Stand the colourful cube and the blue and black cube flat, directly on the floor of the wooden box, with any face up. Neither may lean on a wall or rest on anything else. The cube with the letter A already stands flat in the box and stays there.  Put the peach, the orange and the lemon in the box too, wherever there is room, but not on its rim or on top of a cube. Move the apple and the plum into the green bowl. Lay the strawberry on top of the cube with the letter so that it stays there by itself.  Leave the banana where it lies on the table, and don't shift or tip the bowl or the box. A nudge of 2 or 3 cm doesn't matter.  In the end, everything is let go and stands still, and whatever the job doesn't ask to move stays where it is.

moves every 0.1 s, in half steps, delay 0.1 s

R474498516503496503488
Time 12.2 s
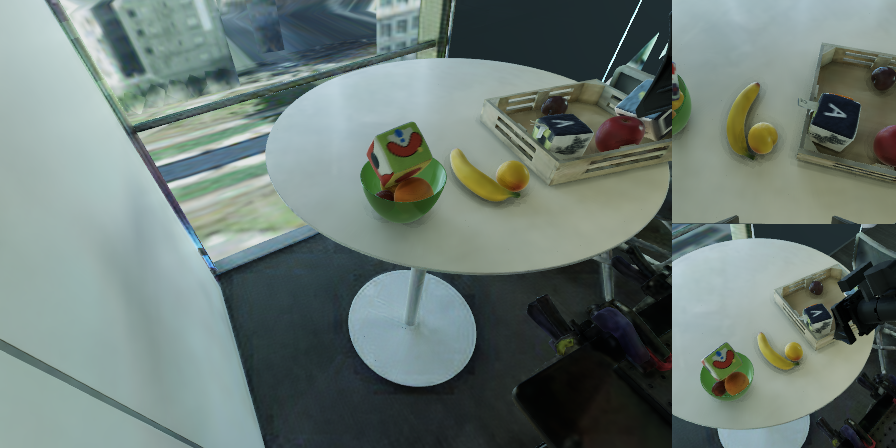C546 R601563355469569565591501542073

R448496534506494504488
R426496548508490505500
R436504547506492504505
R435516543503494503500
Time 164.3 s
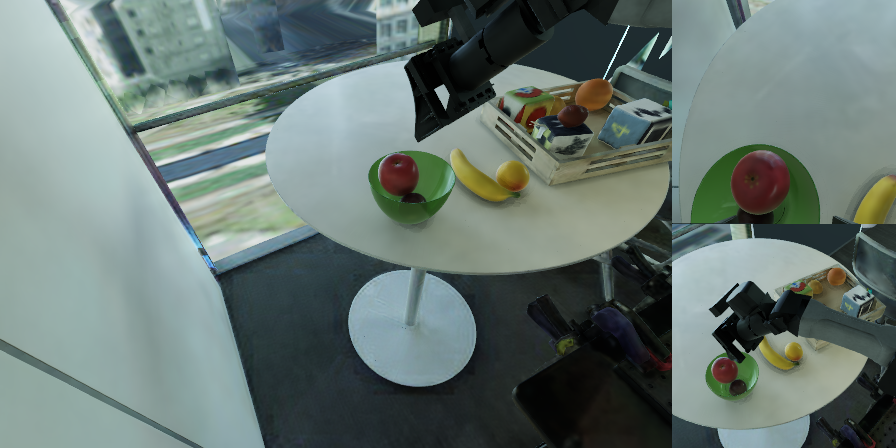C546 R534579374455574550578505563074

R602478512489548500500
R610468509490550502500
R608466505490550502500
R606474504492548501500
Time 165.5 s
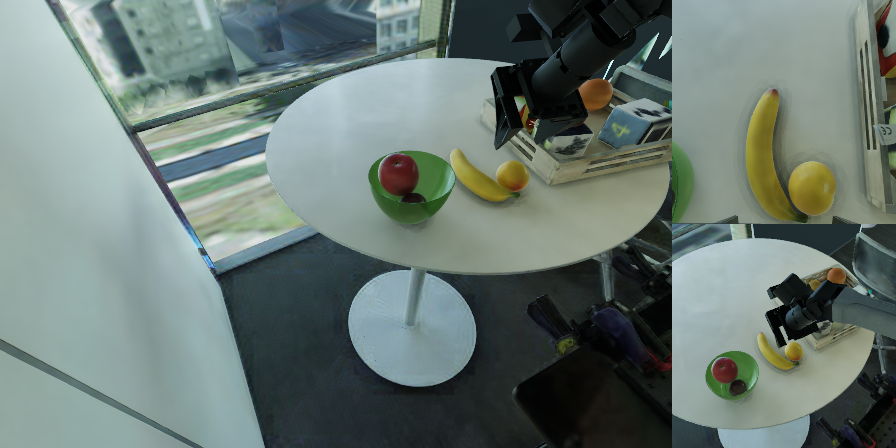C546 R571589375482585550598508521074

R520480514513504506500
R516478514513504506500
R514478510513502506500
R514478510510502505500
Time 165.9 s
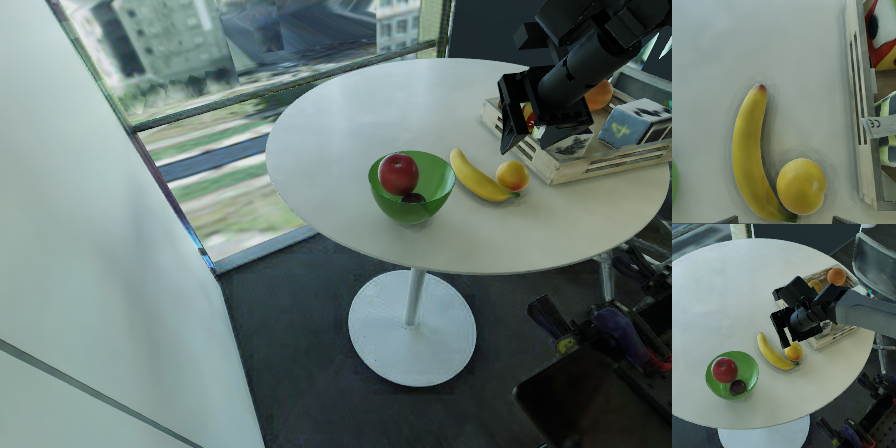C546 R574591375483585551598508519074

R514478510510502505500
R517478511510502505500
R513478508510500505500
R509474507512500504500
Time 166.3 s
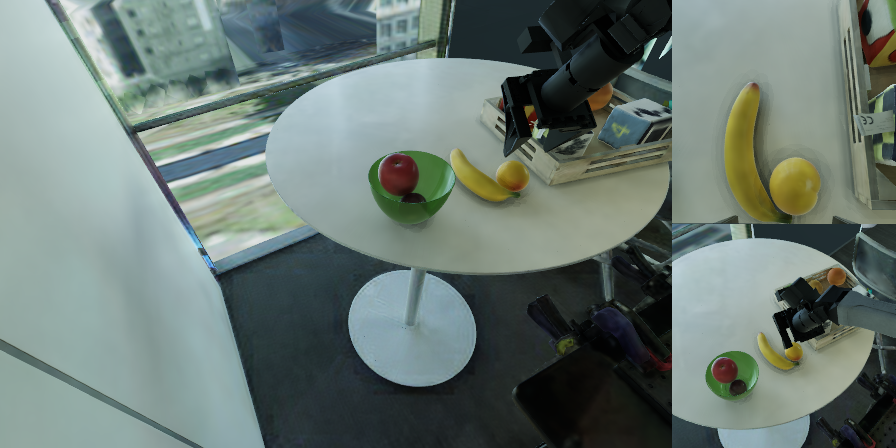C546 R576593375485585550598508517074

R503468509512500504500
R502466510512500504500
R502466510512500504500
R502466510512500504500
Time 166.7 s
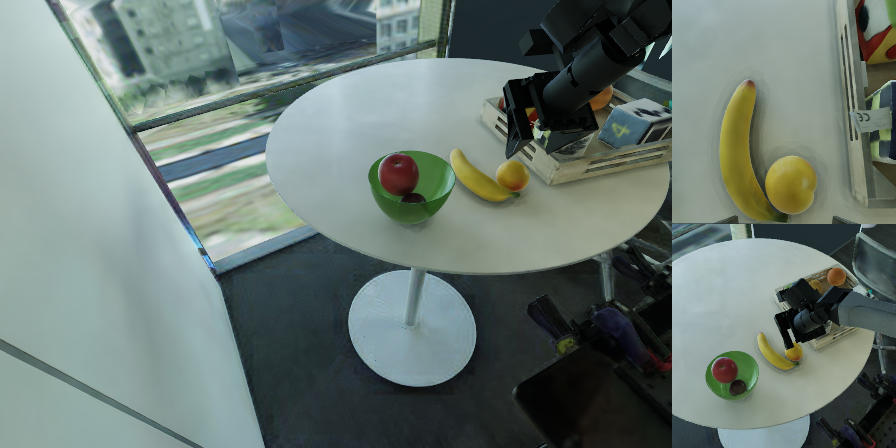C546 R576593375484585551598508517074

R500470511510500505500
R500480506508500504500
R501496504
R503506501
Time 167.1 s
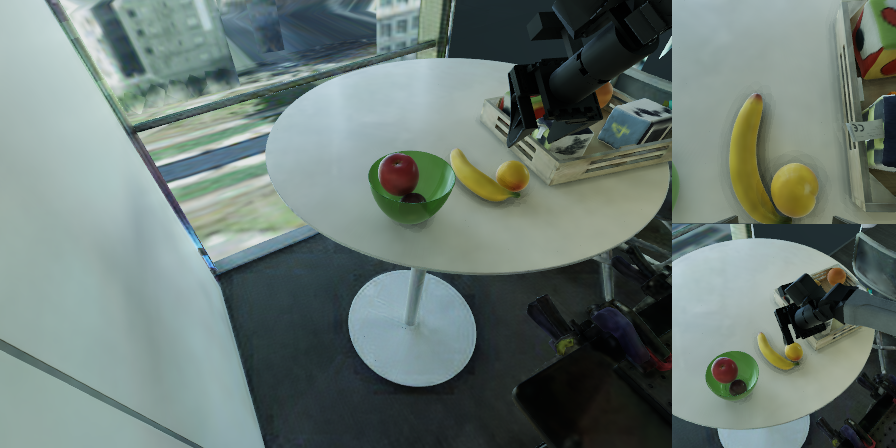C546 R576588376481581555598510519074

R504510499
R504508499
R504508499
R502506499
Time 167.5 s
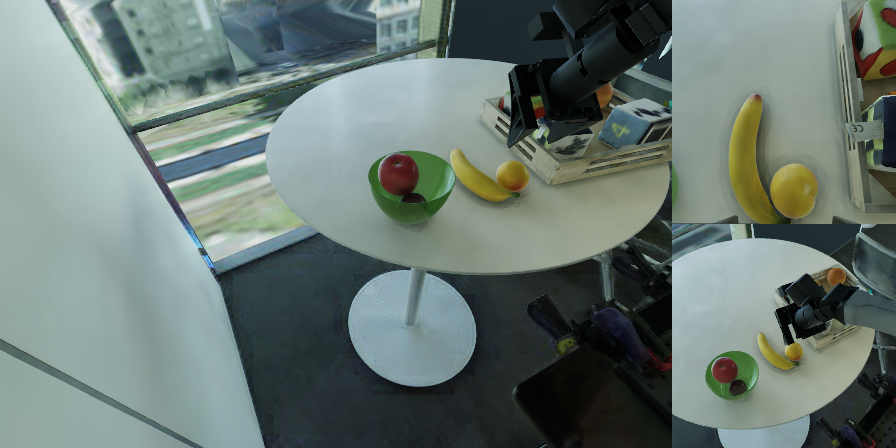C546 R576589376482582555598510518074

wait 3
R499510504499514504500
R501520508499528509500
R500530511497536510500
R500536513498540511500
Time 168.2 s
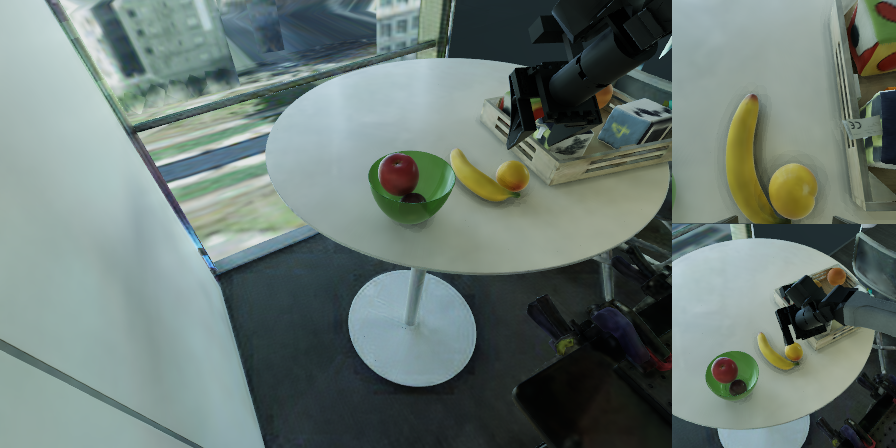C546 R577591376484582555599512511074

R497546514499534509500
R496562512498528507500
R496568512497518503500
R494568513496510501500
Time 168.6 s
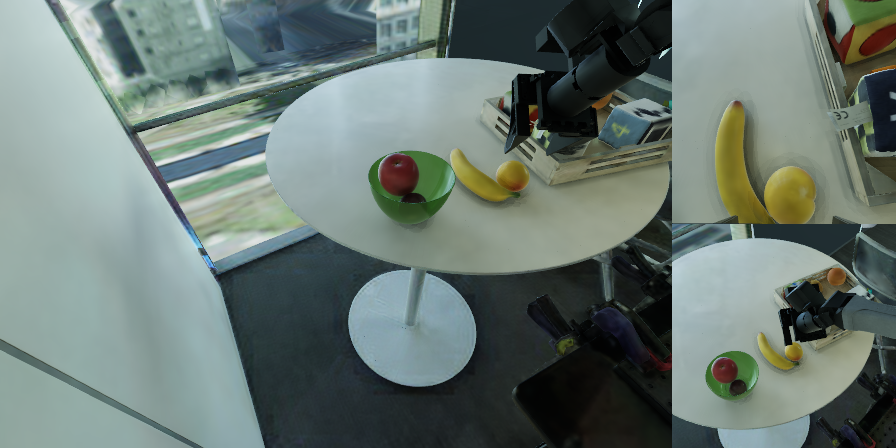C546 R577596377488581558599515499074

R494554513496506501500
R494548513497506499500
R496544512497506499500
R495542510497506499500
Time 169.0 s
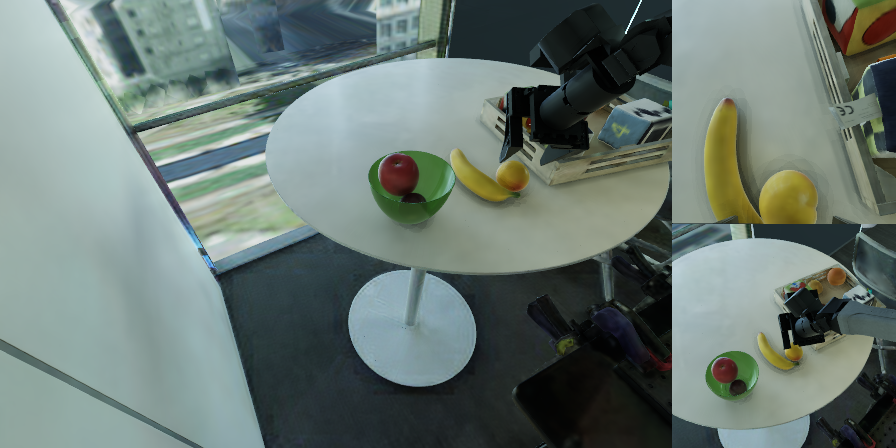C546 R576600379488581558599515498074

R498546507496506499500
R498546507493506498500
R498544507493506498500
R498544507495506498500
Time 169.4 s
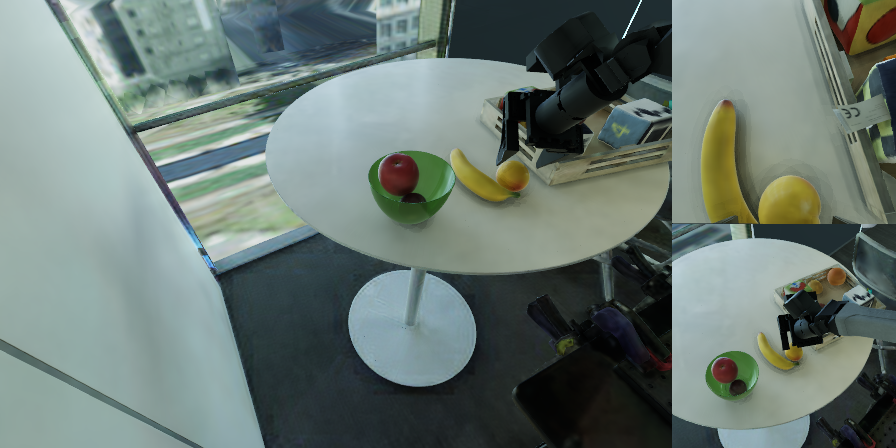C546 R576603379489581557599515498074

R498538507496504499500
R498536507496504499500
R500540506496504499500
R501540502493504498500
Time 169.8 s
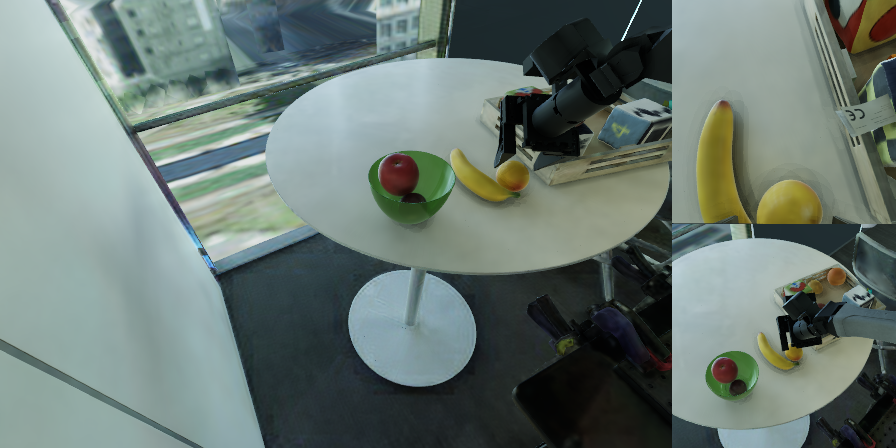C546 R576604380489581558599515498074

R502538499493504498500
R499534498493504498500
R499530498493504498500
R499530498493504498500
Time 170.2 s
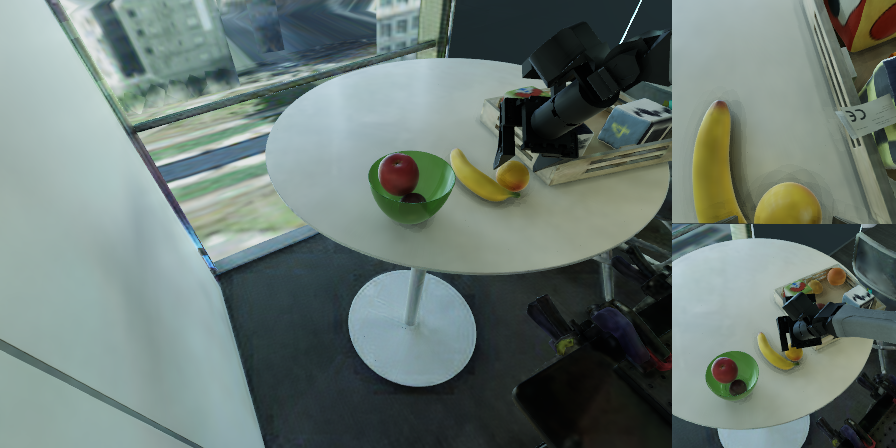C546 R576605381489581558599515498074

R499532498493504498500
R500526500496504499500
R500512500
hold
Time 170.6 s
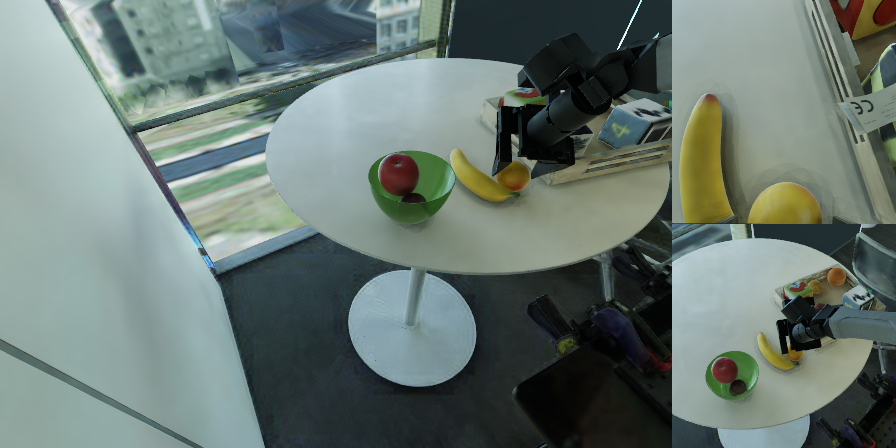C546 R576609380491583555599514496074

hold
hold
R500498500500500500495
R500498500500500500495
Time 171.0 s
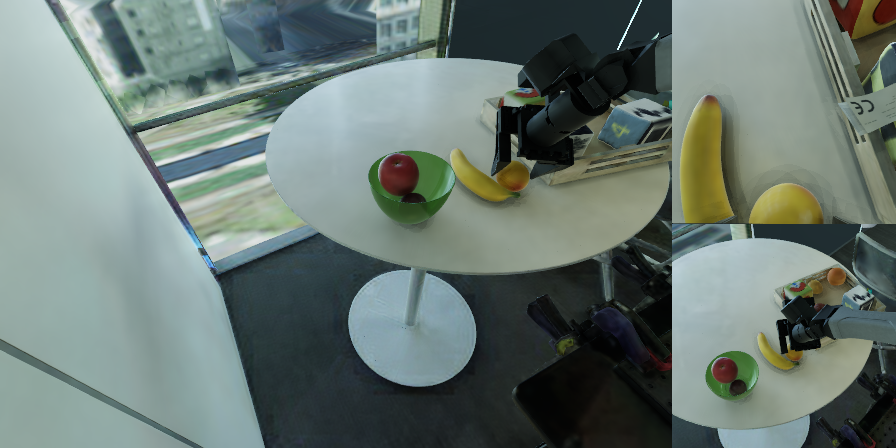C546 R576609380490583556599515495071

R502498499499500498495
R502500499499500498495
R500498500499500498495
R502498499500500500495
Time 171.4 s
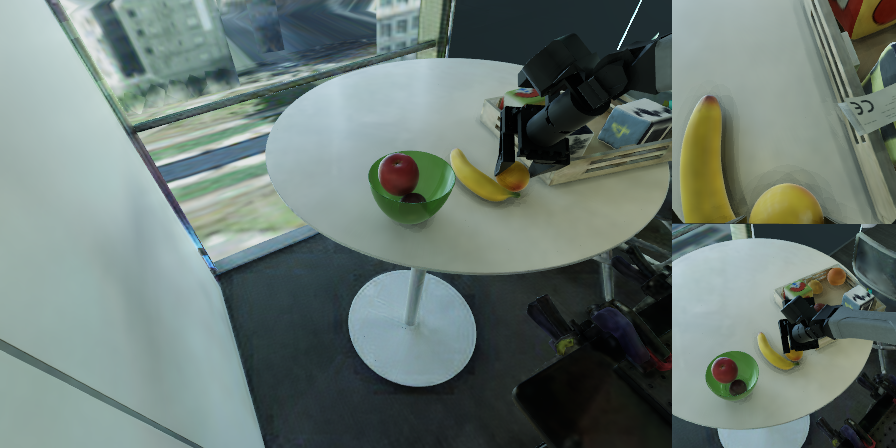C546 R576609380491582556599515495061

R500498500500500500495
R500498500500498500495
R500500500500498500495
R500500500500498500495
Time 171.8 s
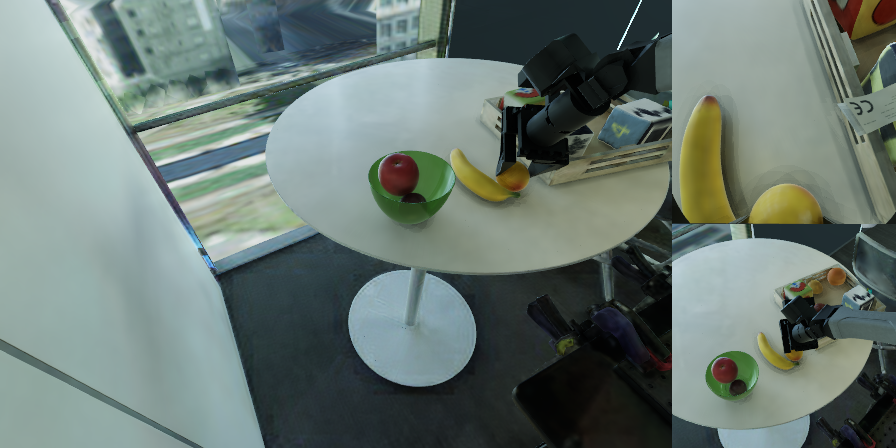C546 R576609380491582556599515495056

R500500500500498500495
R500500500500500500507
hold
hold
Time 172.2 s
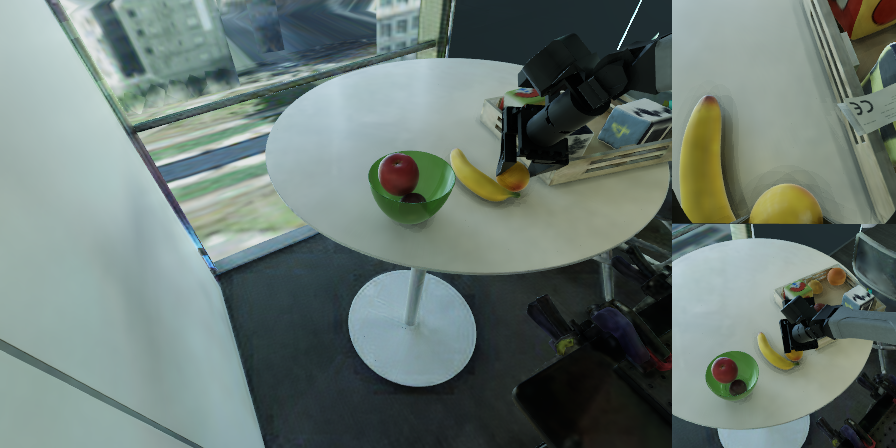C546 R576609381491582556599515495055

hold
R501474497504500501500
R501452497508500504500
R504422492508500504500
R508392487508500504500
R509358484506500504500
R509336488505500502500
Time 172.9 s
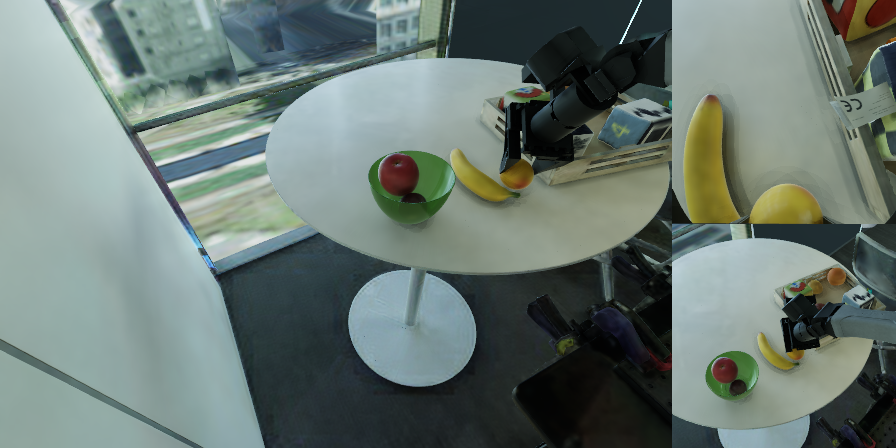C546 R577603379491583556599515495055

R507332489
R512342481
R517360477499498496500
R519372476498494494500
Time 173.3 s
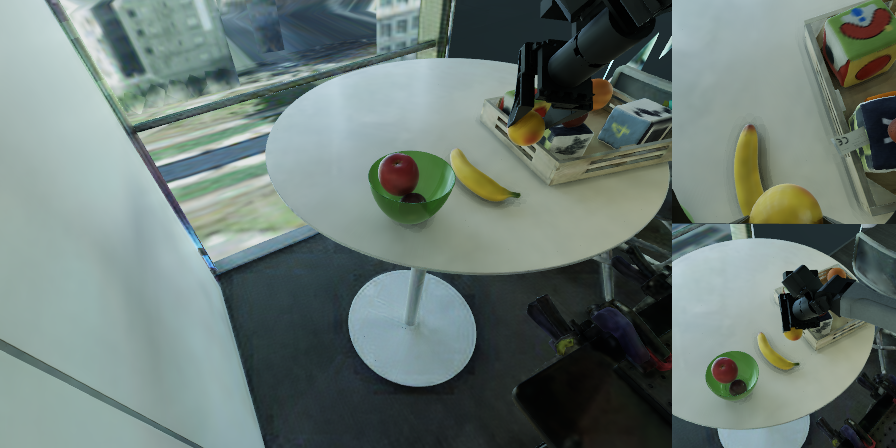C546 R575578382487579561598519496055

R533394514505490492500
R546424549510486488500
R556478567507486485500
R558512566505486483500
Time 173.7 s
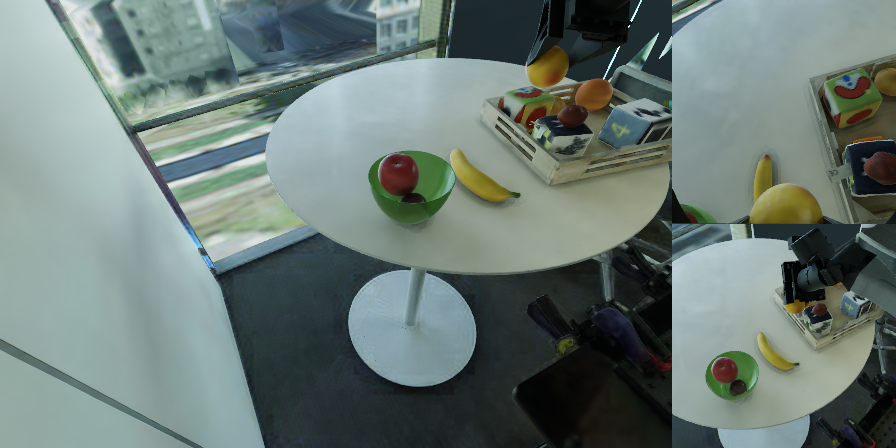C546 R581558391487571570598519500055

R549524559505482483500
R521510539507482491500
R517500547512482493500
R524496555516482496500
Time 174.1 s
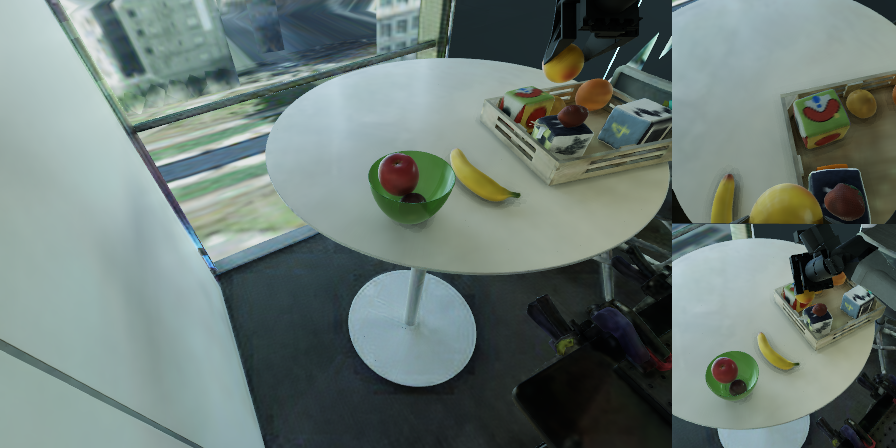C546 R590563398491572569599510503055

R536502565515484495500
R549512571514484493500
R551518571513484489500
R545516567513482489500
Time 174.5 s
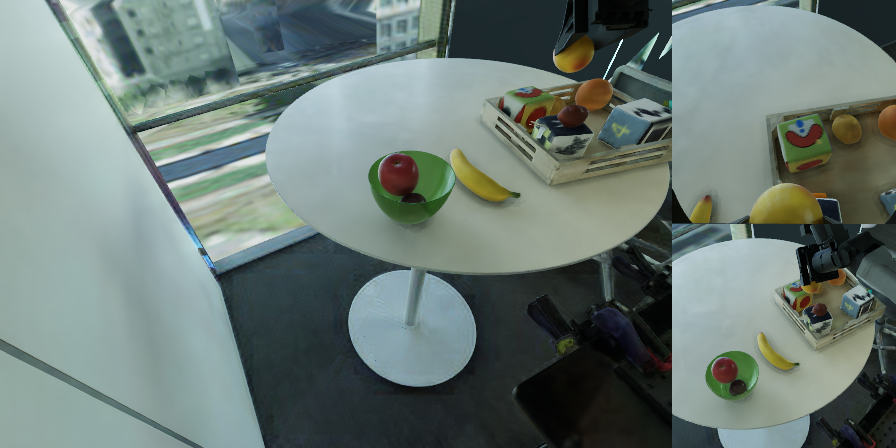C546 R600564407491568573600506507055

R544512563514482491500
R547508564514482491500
R548504563514482491500
R554502561514482491500
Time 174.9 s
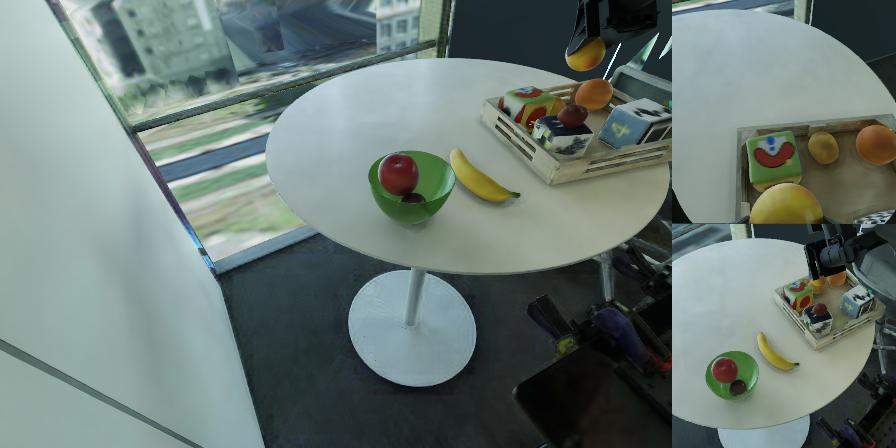C546 R611568416492567574599500510055

R554496561516482490500
R553490559518482491500
R555494557516484492500
R554504555514484493500
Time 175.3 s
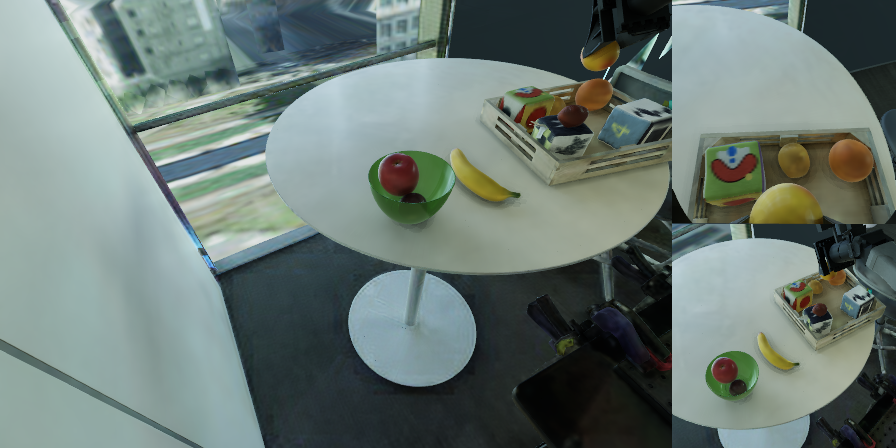C546 R623571423493565576599494514055

R547508549510486492500
R534530541502488495500
R522546532497490497500
R507542521496490499500
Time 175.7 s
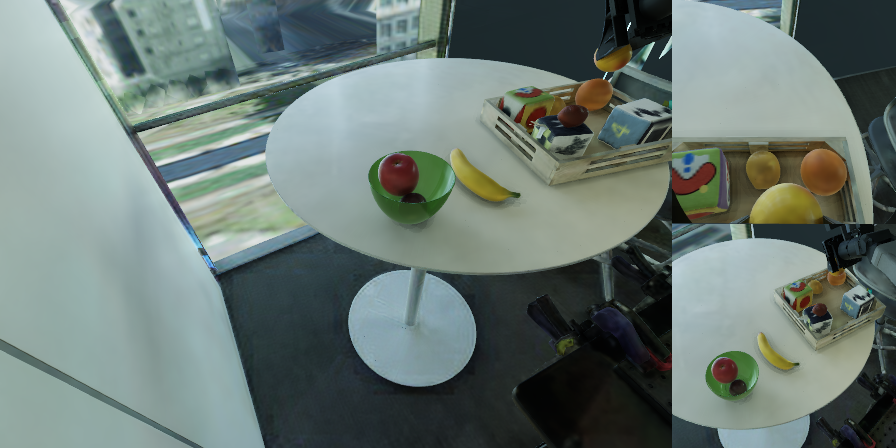C546 R632577428495566575598490515055

R498554511491492499500
R493560509487494500500
R490572508484494502500
R489582504481494500500
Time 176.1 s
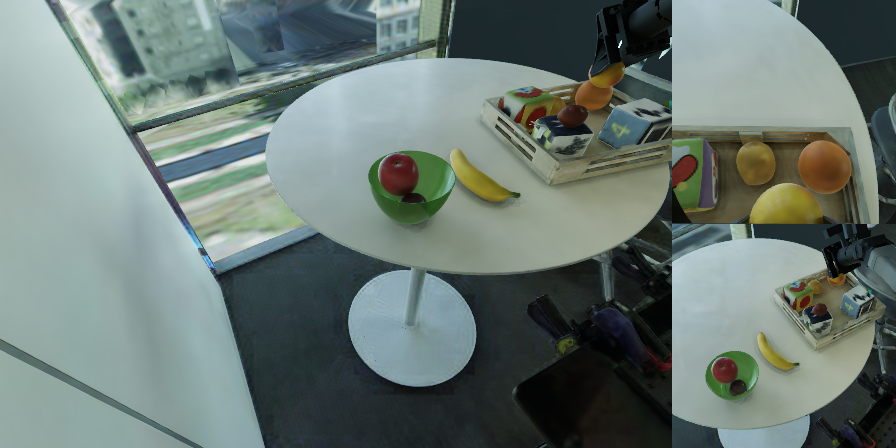C546 R633586430495570571598491517055

R490564495482494502500
R488556491484494502500
R488544496488494502500
R489530498492494503500
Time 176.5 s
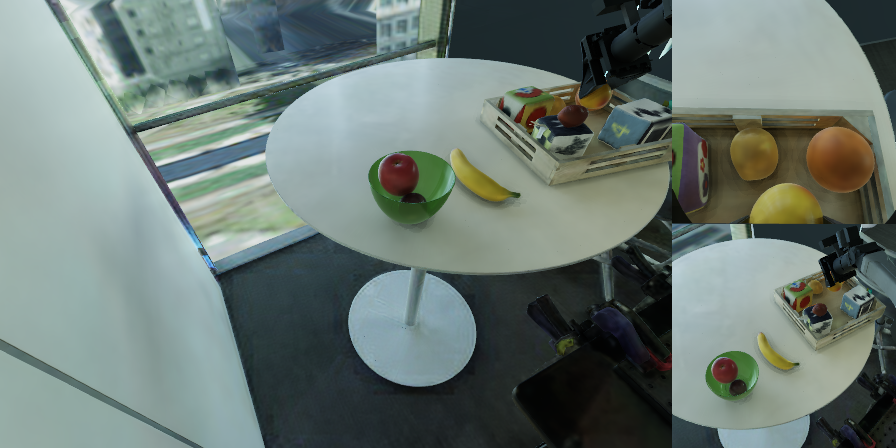C546 R633597430495576565598492517055

R489530498491494503500
R489530498491494503500
R490530495492496503500
R490530491490496502500
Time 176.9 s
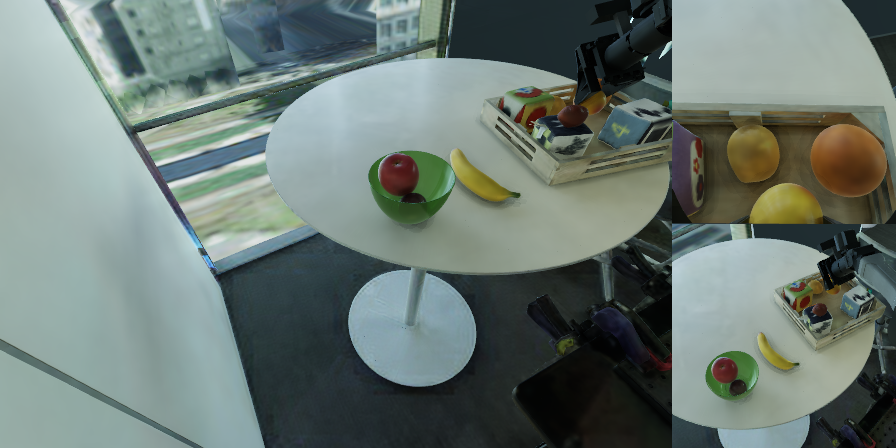C546 R633601431494577564598492518055

R490530491490496502500
R490532491490496502500
R490530491490496502500
R490524491492496501500
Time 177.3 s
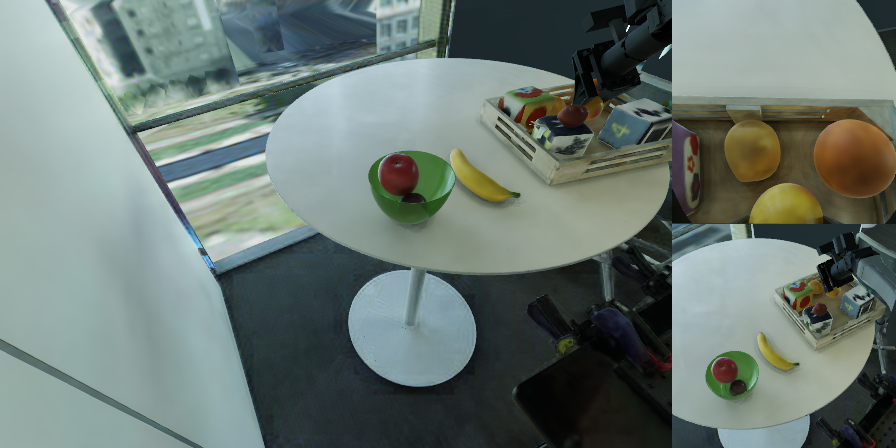C546 R633605431494579561598493518055

R490520491492496503500
R491514493494496502500
R491514493494496502500
R491514493494496502500
R491514493494496502500
R491514493494496502500
R491512493494496502500
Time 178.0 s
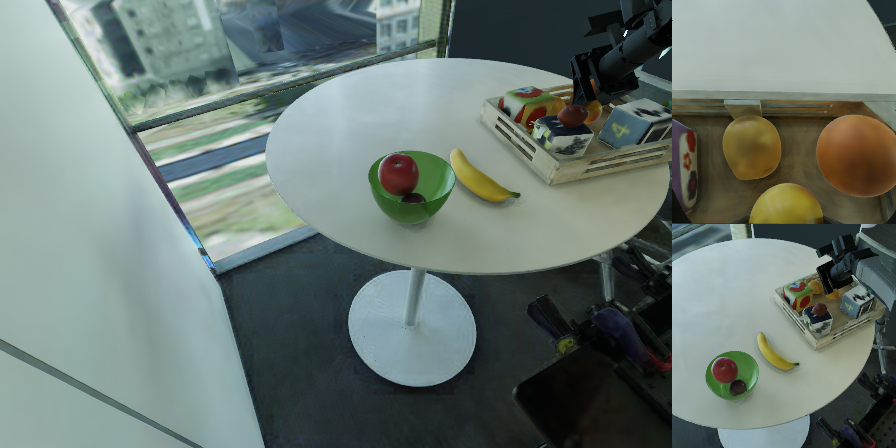C546 R633606430494579560598493518055

R492508495
R492500496
R495496498
R497498499
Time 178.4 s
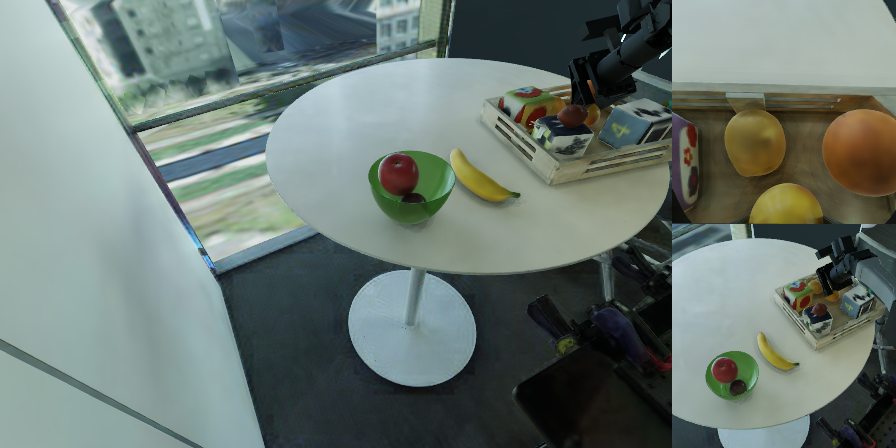C546 R633608430493581559598494519055

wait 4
R500496500500500500514
R500496500500500500511
R500496500502500499506
hold
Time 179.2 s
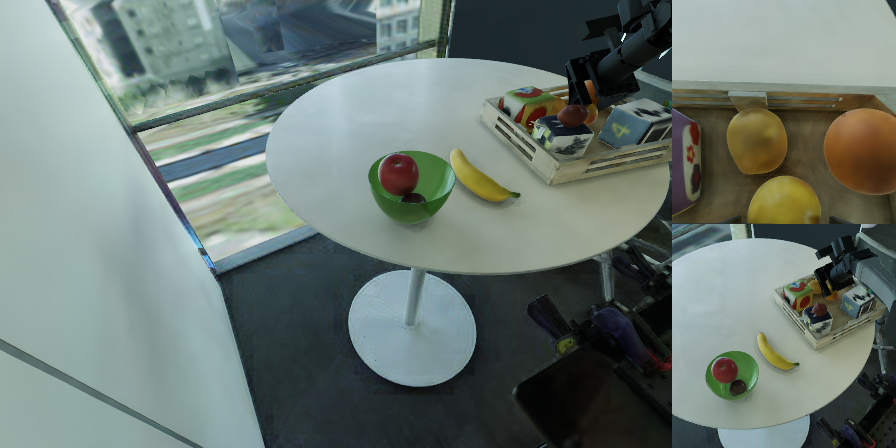C546 R632607429493581558598495520063

hold
hold
R501496504
R503492508
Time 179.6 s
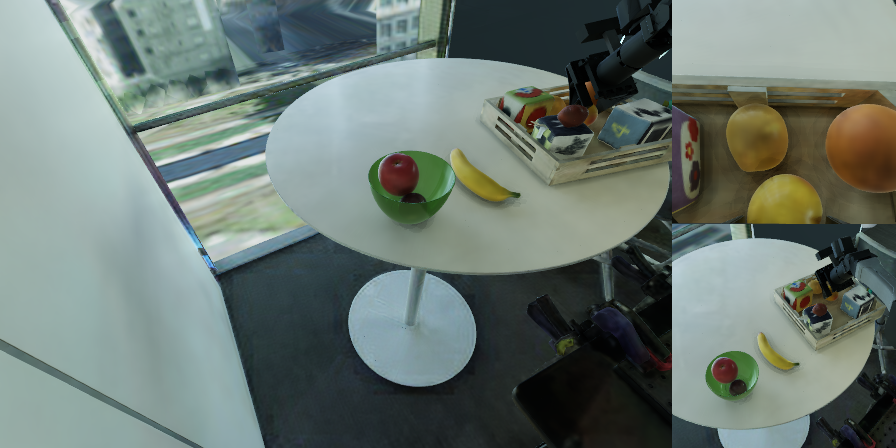C546 R633609428493582557598495520064

R502486510506500500500
R502480512506500500500
R501482508506500500500
R501482508
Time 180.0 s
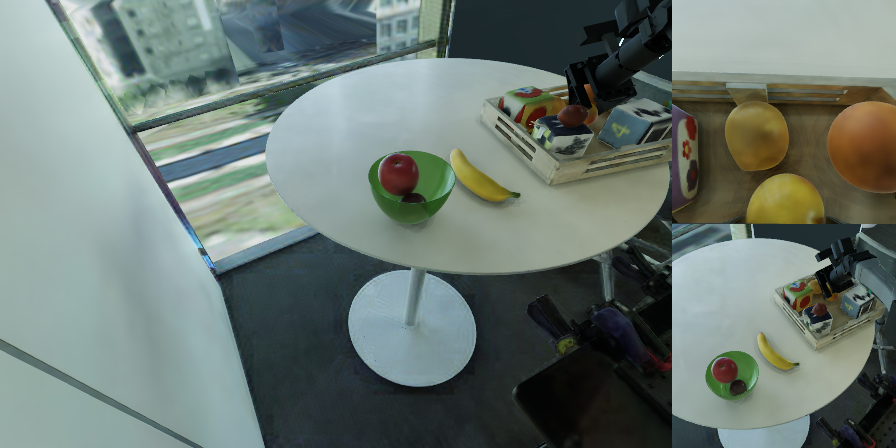C546 R633610429493582557598495520064

R500484506
R499484504
R499486503
R501486502
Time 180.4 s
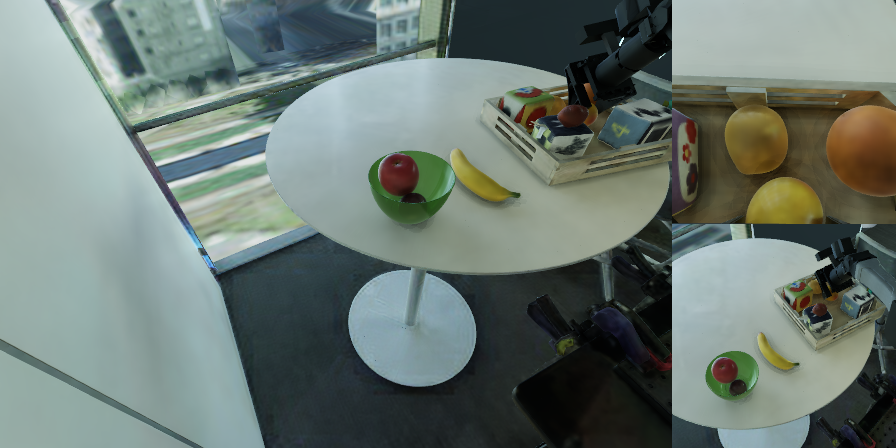C546 R632609429493581558598495520064

R501486502
R501486502
R501486502
R501488502
R500492500
R499494498
hold
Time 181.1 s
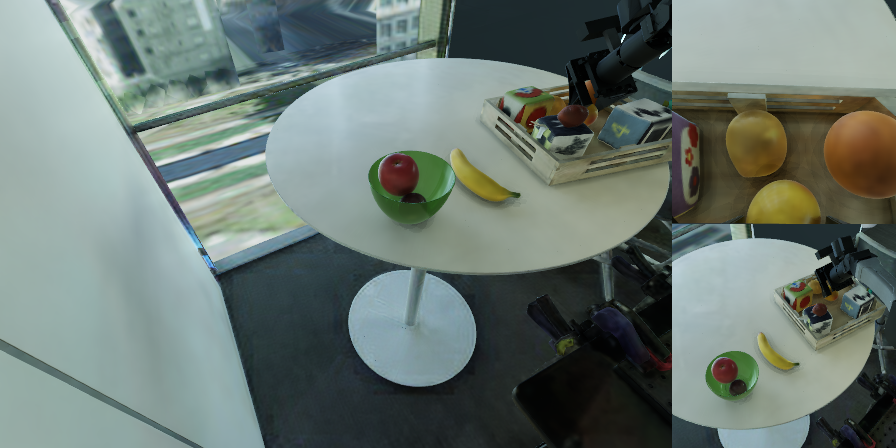C546 R632608430493580559598494520064

R501502496
R501506496
R501506496
R501508496
R501490497500500500500
R499472498504500501500
R501448502511500500500
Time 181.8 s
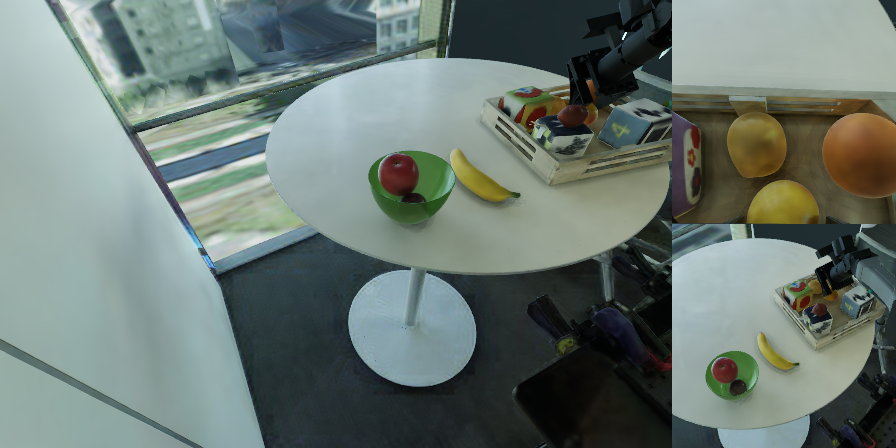C546 R632606430492580560598494520064

R499430504515500501500
R499408503522500501500
R499398503524500502500
R501400485520500501500
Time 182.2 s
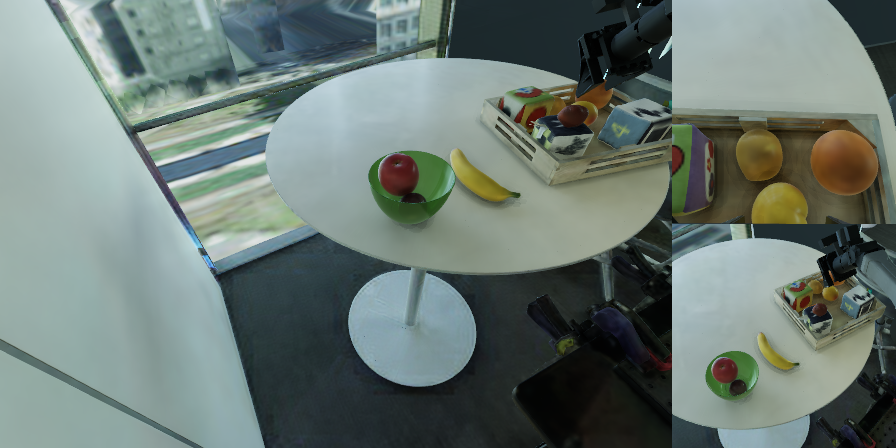C546 R632591430492573568598492519064

R501402474515500501500
R501432449500500500500
R500460434487500500500
R502492416474500499500
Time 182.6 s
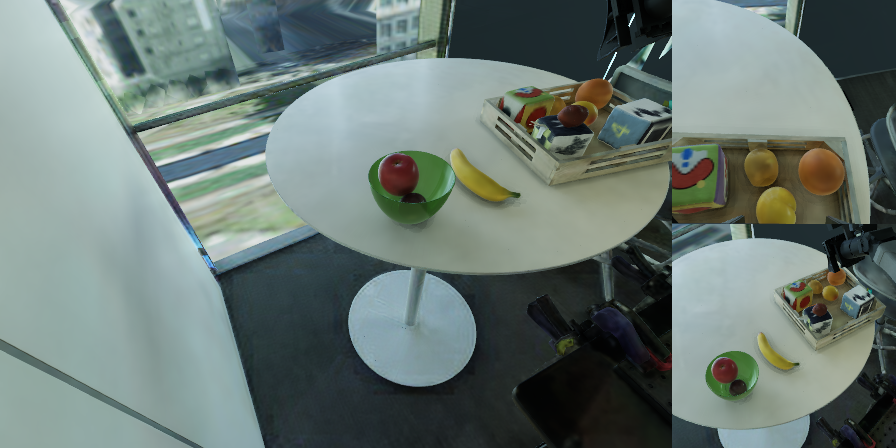C546 R633570426492564576598491518064

R504518405463500498500
R504530405459500498500
R504534411460500500500
R502530423465500498500
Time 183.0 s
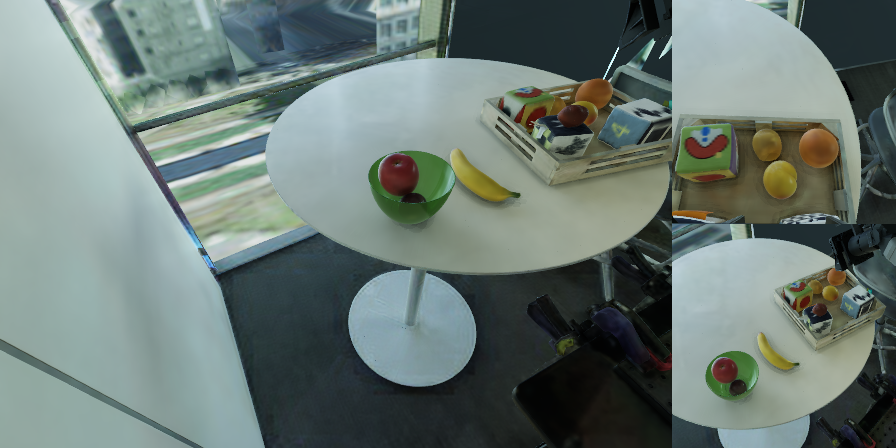C546 R633567414492572569598492519064

R502504425472500499500
R502478425478500499500
R502476442485500499500
R501484461491500499500
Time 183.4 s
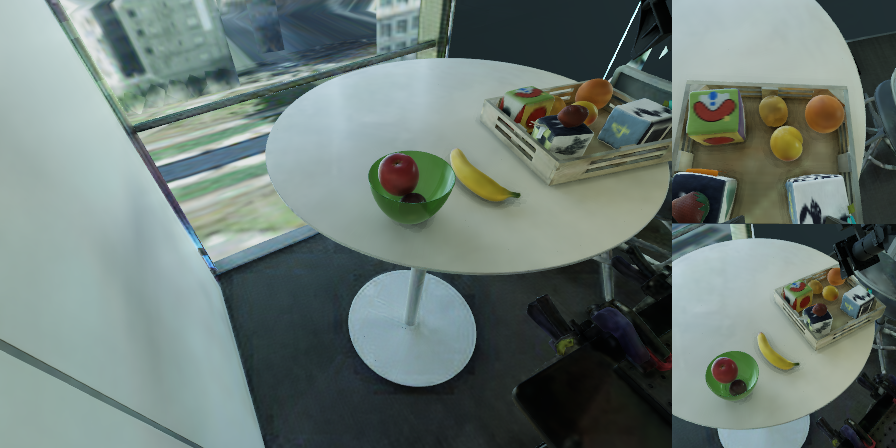C546 R633564406492578562598494520064

R500502477491500499500
R501518485489500500500
R502528489487500500500
R503528490487500500500
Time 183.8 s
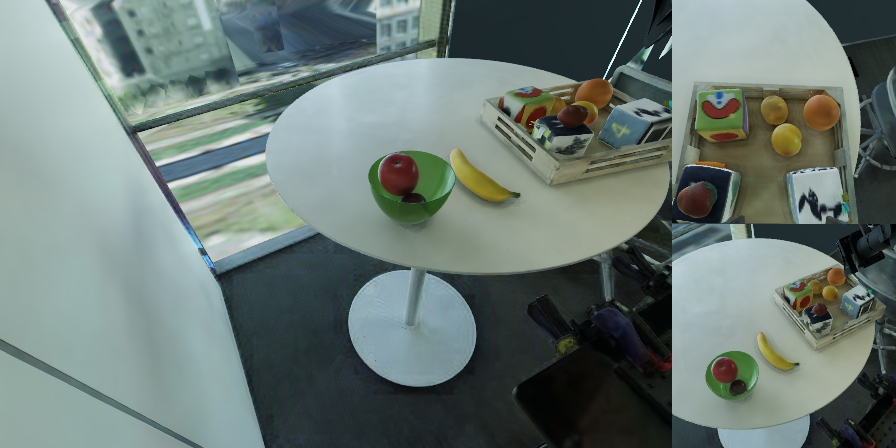C546 R633562403492578563598494520064

R500524494489500500500
R499522496491500499500
R499518503
R500518506
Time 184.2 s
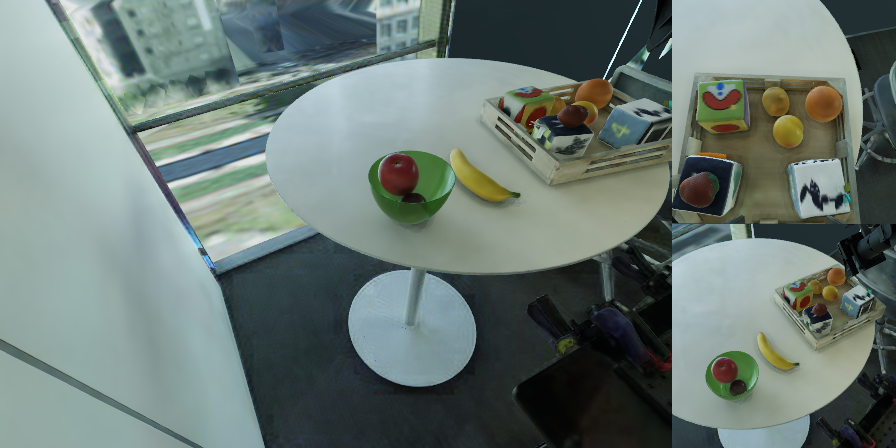C546 R633562402492580560598494520064

R501518508
R502516506
R501508504
hold
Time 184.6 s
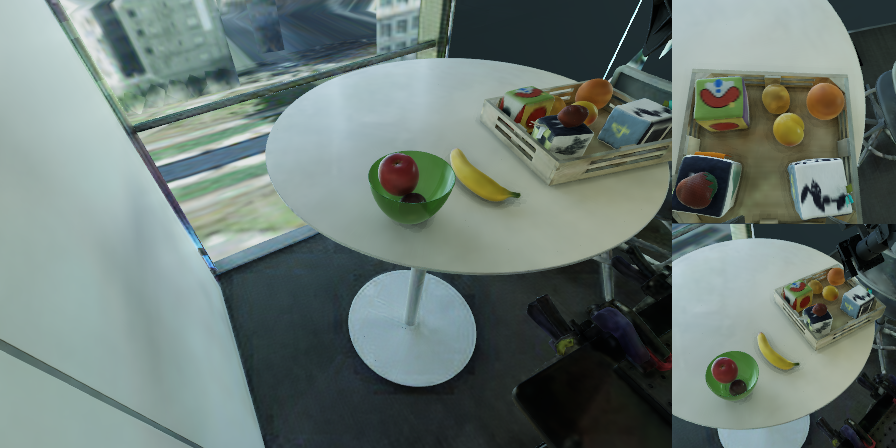C546 R633565402493581559598494520064

hold
hold
hold
hold
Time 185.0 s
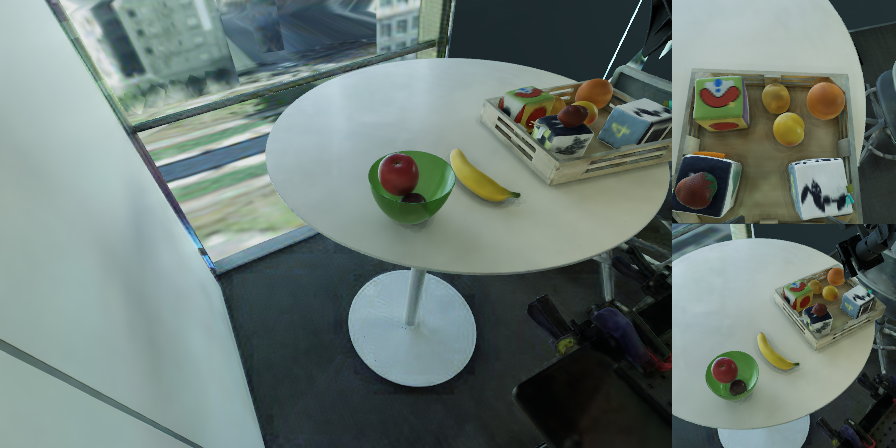C546 R633564402493581559598494520064

hold
hold
hold
hold
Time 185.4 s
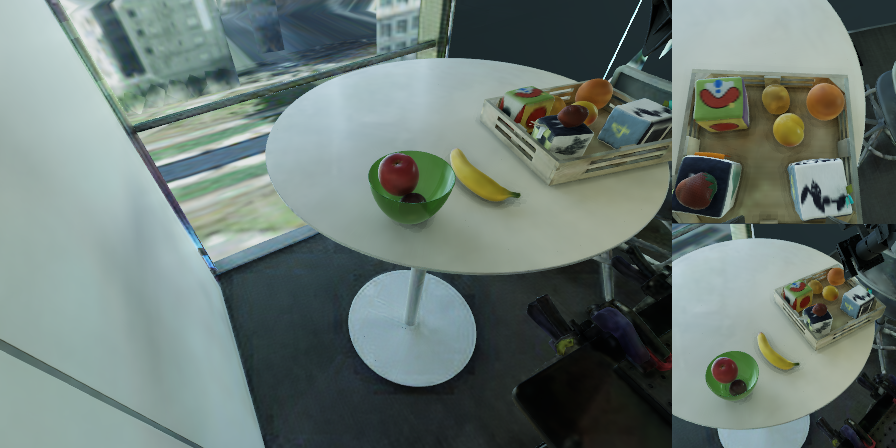C546 R633564402493581559598494520064

hold
hold
hold
hold
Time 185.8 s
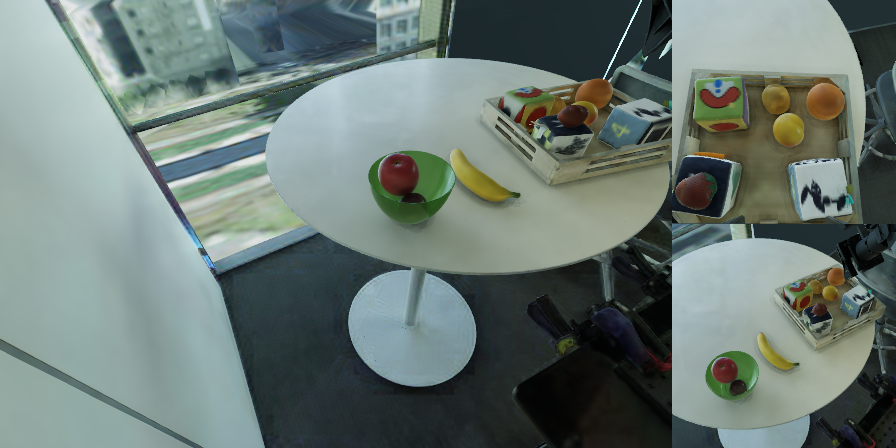C546 R633564403493581559598494520064

done
